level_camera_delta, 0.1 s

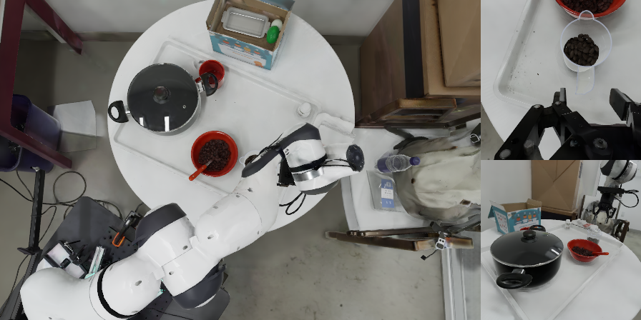R 134 1227 167, -44 90 6, 13 -1 99, 59. Camera 1358, 0 99 15, 100 0 0

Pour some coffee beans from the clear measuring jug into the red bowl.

R497504501500500500499
